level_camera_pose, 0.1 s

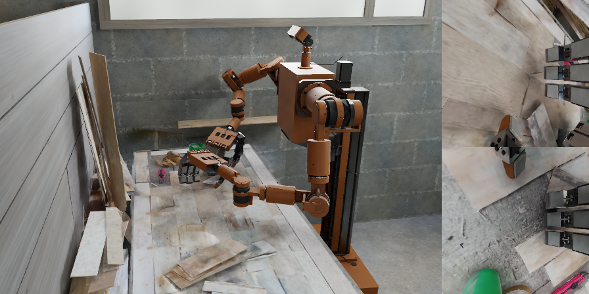R 26 828 1988, 10 95 29, 95 -17 24, 63, tips -132 -47 136, -163 -115 121, -143 -148 124, -120 -175 114. L -60 818 1759, 1 100 -5, -99 2 11, 78, tips -133 51 135, -170 140 127, -146 168 126, -118 191 115. Camera 851, 0 34 94, 100 0 0
R506707747510595529595483524063t500500500i500500500m500500500r500500500 L485705690501600495401502511078t500500500i500500500m500500500r500500500

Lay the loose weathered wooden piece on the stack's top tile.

L489704702498600497401499516077t501500500i501499500
